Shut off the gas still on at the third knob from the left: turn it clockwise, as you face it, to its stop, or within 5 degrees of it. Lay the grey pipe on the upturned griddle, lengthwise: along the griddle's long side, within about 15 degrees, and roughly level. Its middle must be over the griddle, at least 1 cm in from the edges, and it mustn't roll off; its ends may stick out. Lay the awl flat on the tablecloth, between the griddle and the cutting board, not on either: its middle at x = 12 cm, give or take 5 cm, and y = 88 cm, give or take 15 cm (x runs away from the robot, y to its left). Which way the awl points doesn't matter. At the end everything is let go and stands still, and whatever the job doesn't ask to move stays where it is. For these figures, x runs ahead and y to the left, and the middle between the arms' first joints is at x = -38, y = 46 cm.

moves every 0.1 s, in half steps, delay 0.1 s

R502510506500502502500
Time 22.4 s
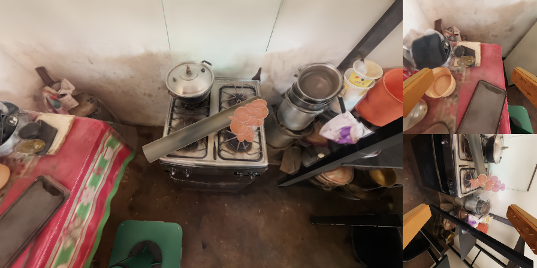C564 R519600219506561579503421561072e539603105 L273604271503565576600502494072e215603191

R505522510500504504500
R509546524501508510500
R514568537501512514500
R518582543501514518493
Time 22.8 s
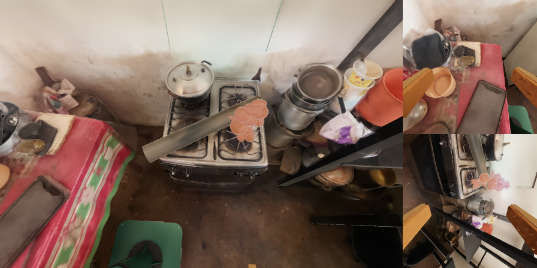C564 R521607224506561579512421561072e540604106 L273604271503565576600502494072e215603191

R519590547501516520493
R519590547499516520493
R519588547499514518495
R519592549499514518493
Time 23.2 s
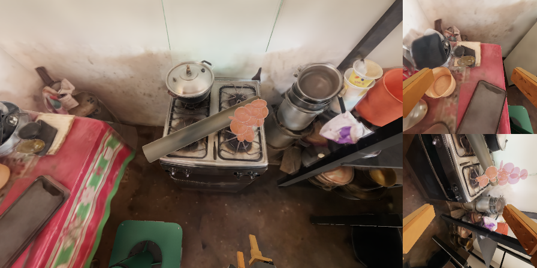C564 R525625235506561579532424557064e543605108 L273604271503565576600502494072e215603191

R519590549499516520495
R519590547499516520494
R521592547499516520495
R519594547499516520494
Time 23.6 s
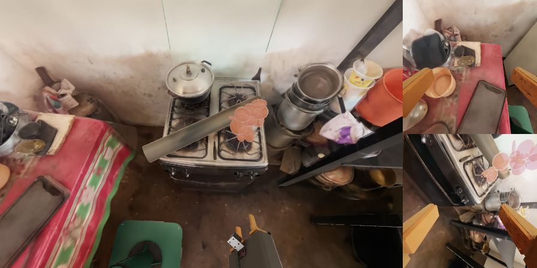C564 R530644247506562579551431551056e545598116 L273604271503565576600502494072e215603191

R519594547499516520495
R519596545497514520494
R521596545497514520495
R521596545497516518494
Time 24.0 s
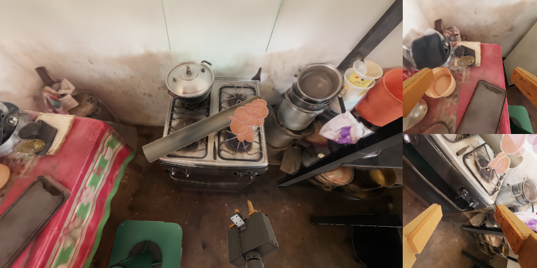C564 R534663259504561579569441542050e543579139 L273604271503565576600502494072e215603191

R524602541493516516495e477448724
R524602539493516518494
R512596541497514520495
R506566532511508513500
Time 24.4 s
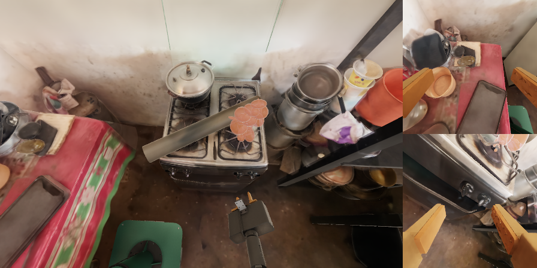C564 R539684269505562578582453532043e540568180 L273604271503565576600502494072e215603191

R499546514521504509500
R499534510524502507500e582582531
R499534510524502507500e591600517
R499532512527504508500
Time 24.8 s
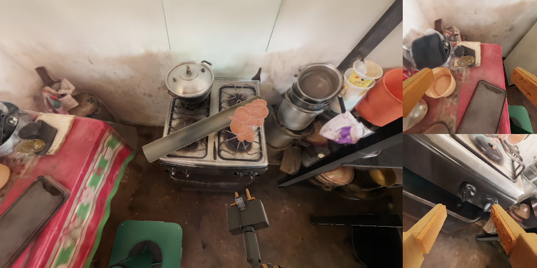C564 R540693273505549587586454522041e555585195 L273604271503565576600502494072e215603191

R497530512527502508500
R499532510527502508500
R499532510526502507500
R496536508526502507500
